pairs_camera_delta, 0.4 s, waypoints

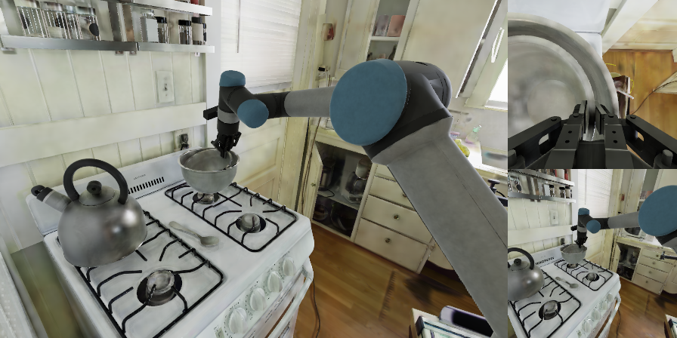R -107 -60 929, -16 72 68, 67 -42 61, 9. Camera 519, 5 -90 -43

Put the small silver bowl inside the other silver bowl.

position x=+0 y=+0 z=-1 rotation rx=+0.0 ry=-0.5 rz=-0.2 grip=+15
